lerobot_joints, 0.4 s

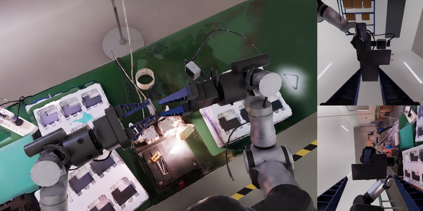R joints -28 -28 -24 -106 -111 88 -49, 374 -112 414, 26 97 0, 0 0 -100, 98. L joints -41 26 -10 -100 111 63 -34, 382 -76 420, 1 -100 0, 100 1 1, 38. Camera 193 -5 997, 31 -17 -94, -47 -88 0
{"right_j1.pos": -27.9, "right_j2.pos": -27.7, "right_j3.pos": -24.4, "right_j4.pos": -105.9, "right_j5.pos": -111.3, "right_j6.pos": 87.7, "right_j7.pos": -49.1, "right_grip.pos": 95, "left_j1.pos": -41.5, "left_j2.pos": 25.7, "left_j3.pos": -9.5, "left_j4.pos": -99.5, "left_j5.pos": 110.5, "left_j6.pos": 63.4, "left_j7.pos": -34.4, "left_grip.pos": 37}

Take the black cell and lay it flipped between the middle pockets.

{"right_j1.pos": -28.7, "right_j2.pos": -27.0, "right_j3.pos": -23.1, "right_j4.pos": -106.8, "right_j5.pos": -109.9, "right_j6.pos": 86.4, "right_j7.pos": -48.3, "right_grip.pos": 87, "left_j1.pos": -41.5, "left_j2.pos": 25.7, "left_j3.pos": -9.5, "left_j4.pos": -99.5, "left_j5.pos": 110.5, "left_j6.pos": 63.4, "left_j7.pos": -34.4, "left_grip.pos": 26}
